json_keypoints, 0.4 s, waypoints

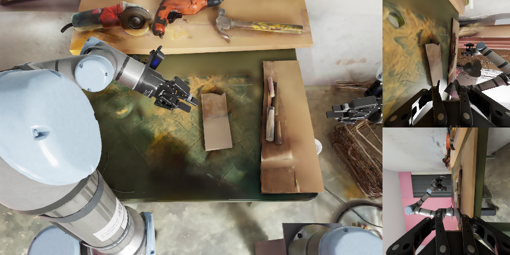R 390 -393 82, -1 100 0, 0 0 -100, 39. L 399 29 116, -26 -83 -50, 0 -52 85, 44. Camera 12 -6 839, 40 4 -92, 1 -100 -4
{"right": {"points": [391.5, -512.7, 82.3, 389.8, -392.6, 111.4, 389.7, -392.8, 52.6]}, "left": {"points": [430.1, 128.5, 176.1, 399.3, 12.8, 143.2, 399.6, 46.1, 88.3]}}

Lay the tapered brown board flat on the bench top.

{"right": {"points": [391.4, -514.8, 85.7, 389.7, -394.7, 114.1, 389.8, -394.9, 56.5]}, "left": {"points": [430.4, 128.8, 180.0, 399.6, 13.3, 146.1, 399.9, 47.1, 91.5]}}
